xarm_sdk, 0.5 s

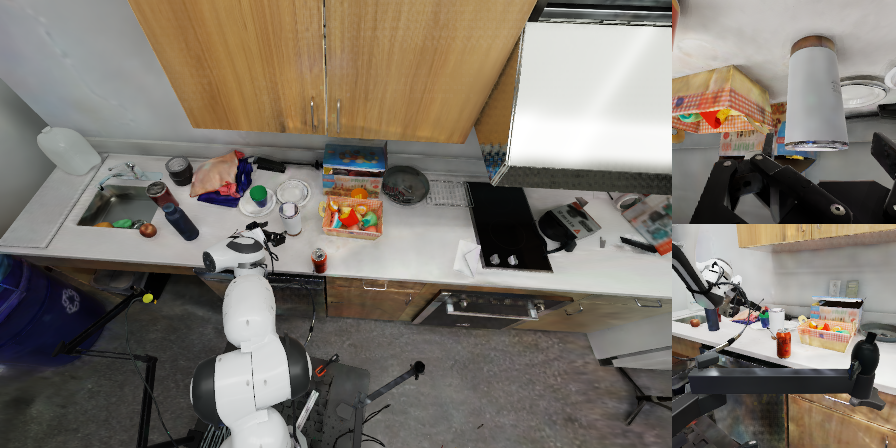R 653 328 363, 80 -13 -59, 15 99 -2, 88. Camera 188 -96 1340, 49 18 -85, 36 -93 1
arm.set_servo_cartesian([653.3, 327.9, 362.5, -177.9, 54.0, 173.0])
arm.set_gripper_position(850)

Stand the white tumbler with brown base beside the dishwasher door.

arm.set_servo_cartesian([660.2, 331.7, 348.0, -180.1, 55.3, 173.0])
arm.set_gripper_position(849)
